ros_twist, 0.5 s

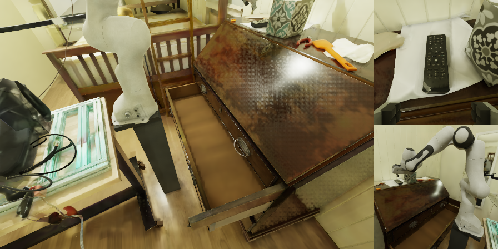R 632 172 625, 51 -3 -86, -16 -99 -6, 73. Camera 64 -644 772, 15 70 -70, 95 -30 -9

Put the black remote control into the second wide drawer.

twist: {linear: {x: 0.001, y: 0.000, z: -0.003}, angular: {x: -0.01, y: 0.00, z: 0.00}}
gripper: {position: 0.075}
